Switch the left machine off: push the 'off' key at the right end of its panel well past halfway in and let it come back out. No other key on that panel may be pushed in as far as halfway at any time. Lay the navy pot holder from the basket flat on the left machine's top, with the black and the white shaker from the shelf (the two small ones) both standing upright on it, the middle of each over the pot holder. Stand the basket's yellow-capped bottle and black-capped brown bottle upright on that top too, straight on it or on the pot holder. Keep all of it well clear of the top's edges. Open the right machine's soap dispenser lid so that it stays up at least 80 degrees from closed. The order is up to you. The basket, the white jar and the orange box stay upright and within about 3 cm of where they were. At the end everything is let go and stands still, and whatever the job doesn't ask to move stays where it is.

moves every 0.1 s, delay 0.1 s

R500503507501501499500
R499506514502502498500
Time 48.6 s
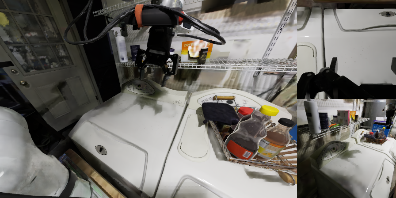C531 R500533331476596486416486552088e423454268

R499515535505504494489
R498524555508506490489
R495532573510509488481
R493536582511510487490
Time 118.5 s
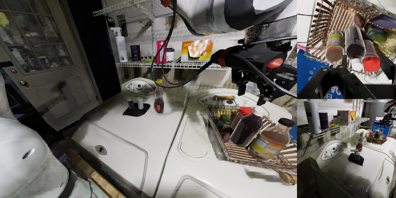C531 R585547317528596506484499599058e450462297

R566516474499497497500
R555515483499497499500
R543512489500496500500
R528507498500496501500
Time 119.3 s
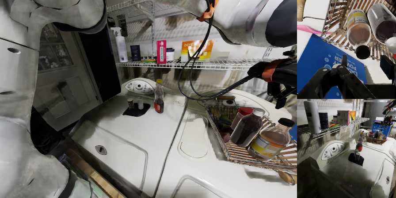C531 R605552305532595502485503599058e466473305

R504498504503497502500
R504499502503497501500
R503500502
R502501502
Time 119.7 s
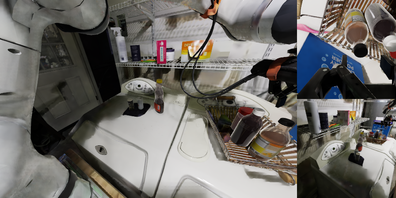C531 R606552306531595505482500598058e467474305

hold
hold
hold
hold
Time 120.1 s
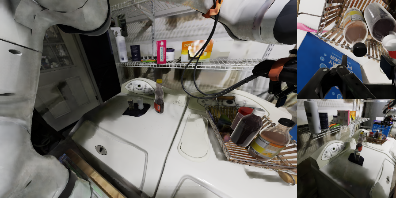C531 R607552307530595506481500598058e468474305

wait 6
R503508500
R506517501
R510528502
R514536502
R516535502
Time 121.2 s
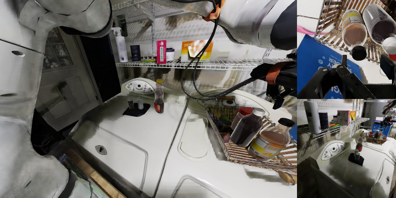C531 R607556307529595507482498598058e469476305

R517530501
R515518501498500497500
R512508500499500497500
R510501501499500497500
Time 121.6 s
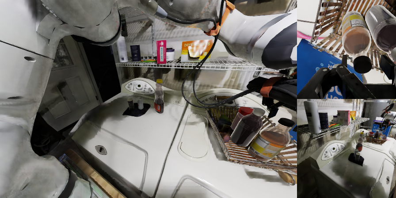C531 R609565308528596506482499598058e473479307

R508499501
R508499500
R507500500
R506501500
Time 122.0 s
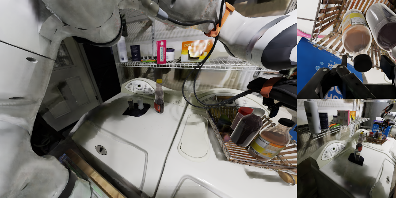C531 R610565308529595506482500598058e473480307

R504501500
R502501500
hold
hold
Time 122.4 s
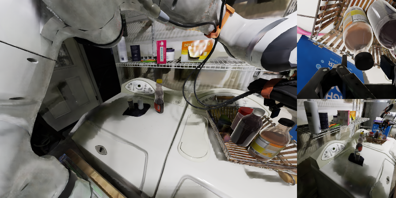C531 R611565308531595505482500598058e474480307

hold
hold
R500500500500500500460
R500500500500500500460
R500500500500500500460
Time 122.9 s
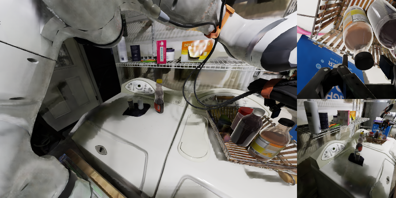C531 R611565308531595505482500598051e474480307

R500500500500500500460
R499500500500500500463
R499500500500500500469
R499500500500500500469
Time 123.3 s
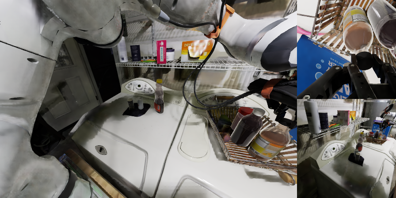C531 R611565308531595505482500598031e474480307

R499500500500500500469
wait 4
R500492500
R500485499
R498469495
R496453492
R491431485
R485417480
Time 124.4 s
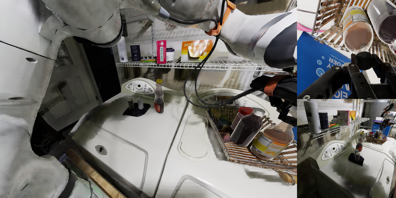C531 R612561307532595505482500598031e473479306

R481412479
R478414480
R470431489
R463447497500502503490
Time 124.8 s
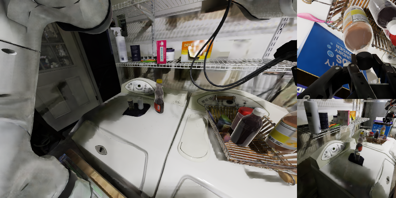C531 R610538302533594507480500598031e468473301

R447468512499502503490
R432484523499502503490
R416495531500502503490
R408500536502501502490
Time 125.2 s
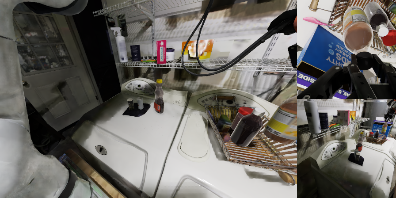C531 R599528305532595503481503598031e458465296

R403504539505500501490
R401507539506500501490
R402509541507499500490
R405510544506499500490
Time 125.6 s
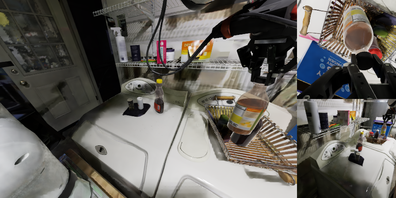C531 R576529316530595500483505598031e442457281

R410512546506499499490
R414515545504500499490
R419519544503501498490
R424521543502501498490
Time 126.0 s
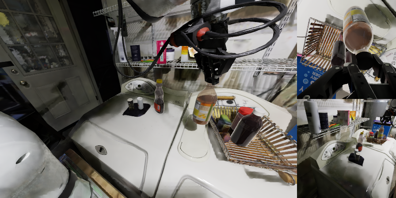C531 R551533332529596505481501598031e431455266

R428524543501502498490
R431526543
R433526543501502498490
R434527544501502498490
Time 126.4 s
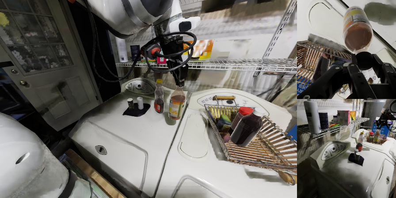C531 R529541348528596506480500598031e426455262

R437527543501502498490
R439526542500502498490
R452528533500502497490
R465531525500502497490
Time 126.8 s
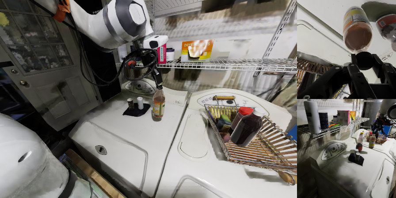C531 R509550363528596506480500598031e424455265

R482537513500502498490
R493541505
R500536500
R503529498
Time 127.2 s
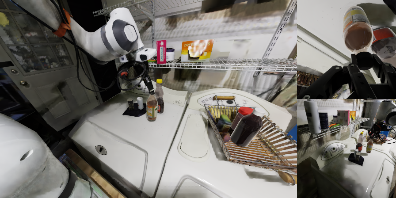C531 R501561368529596506480499598031e425454269

R505516497500502498490
R506506497500502498490
R505500496500502497490
R505498496500502497490
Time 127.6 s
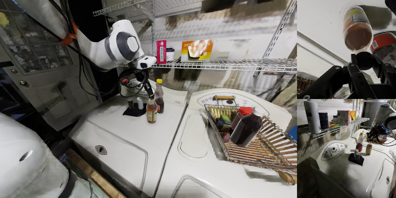C531 R501567369528596506480500598031e426454273

R505498496500502498490
R504498496
R503498497
R502498497
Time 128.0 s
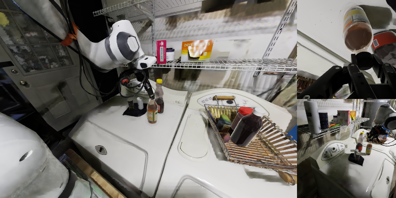C531 R502567368530595505481500598031e426454273

R501498498
R500498499
R499498499
R498499500
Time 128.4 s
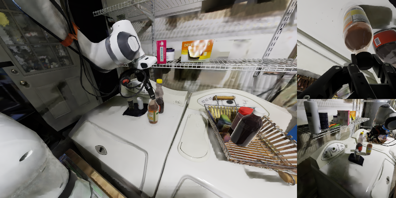C531 R503567368530595505482500598031e426454273

R498499500
R498500500
R498500500
R498501500
R498501500
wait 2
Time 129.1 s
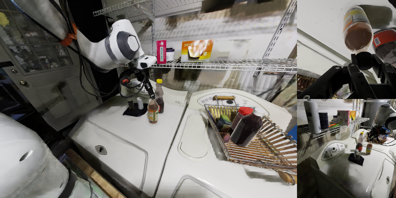C531 R502566368530595505482500598031e426454273

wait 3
R500501499
R500503499
R500504500
R500505500
R500505501
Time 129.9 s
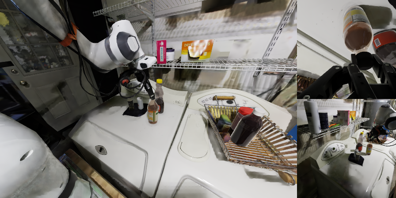C531 R502567367530595505482500598031e426454273

R501504501
R502503502501500499527
R502502502501500499527
R502502503501500499527
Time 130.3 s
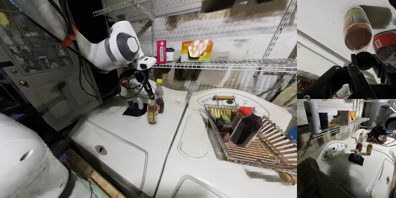C531 R502567367530595505482501598034e426454272

R501503502501500500520
R501505501500500500512
R501506500
R500506499
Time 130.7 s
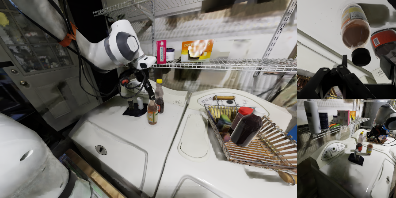C531 R502566368531595506482499598058e426454272

R501506499
R501504500
R502503500
hold
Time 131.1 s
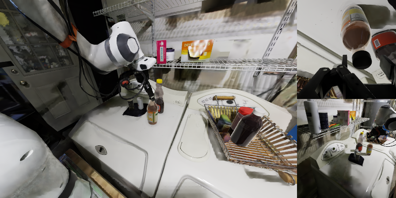C531 R502568368530595506482500598058e427454273

hold
R502498500
R499489500
R496481499
R491465498
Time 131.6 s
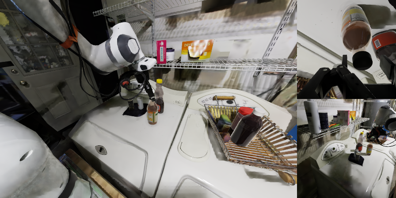C531 R502568368531595506482500598058e426454273

R486452495499501500500
R489456488500505502500
R493466482501509504500
R506486469502518506489
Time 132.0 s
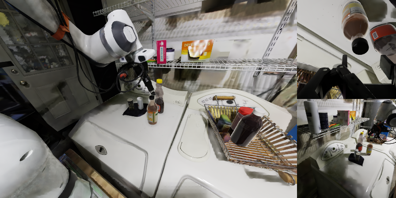C531 R502558367533594506484499599058e424454268

R518503459503525508489
R532516446505534510480
R540524437507540512489
R544529434508544513479
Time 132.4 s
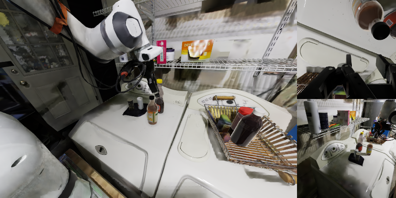C531 R510558355529596503510494599041e422455264

R546530435509546513489
R547531439509546512479
R550530442509546511488
R551530446509544510480
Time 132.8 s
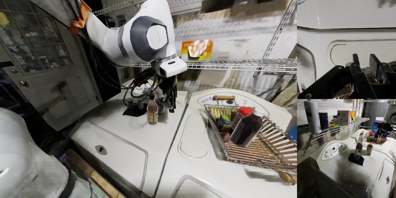C531 R525566332519598499554490584021e425454267

R553530449509542509488
R548534458508534507486
R543537466507527504493
R538544475506518499495
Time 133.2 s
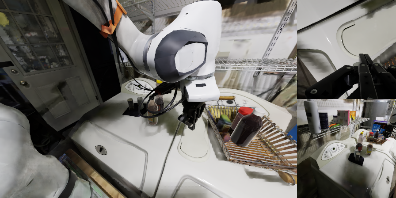C531 R539575314512599503583489554002e434455274

R534550480506511496500
R530552484506505494500
R525554484505501493500
R518544487503499494500
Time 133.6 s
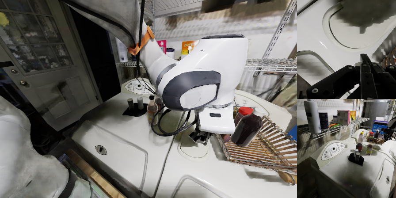C531 R549588307517598507589481541000e444457284

R512533492502498495500
R506518499502498497500
R503507505502497499500
R502500507502497500500
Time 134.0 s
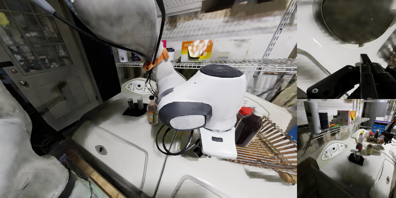C531 R553599302522597508589477540000e452461291

R501498508502498500500
R501497508502498500500
R501498508502498500500
R501498507
